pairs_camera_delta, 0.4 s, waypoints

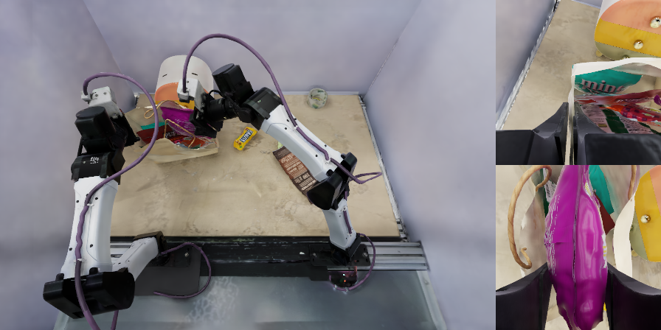R -150 -124 693, -86 9 50, 10 -94 34, 51. L -367 -110 703, -26 -57 78, 95 -29 10, 4. Camera 857, 0 -48 -88

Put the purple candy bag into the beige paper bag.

R: position x=-7 y=+3 z=+13 rotation rx=+1.2 ry=+1.2 rz=-1.4 grip=-5 | L: position x=+0 y=+0 z=+0 grip=-4
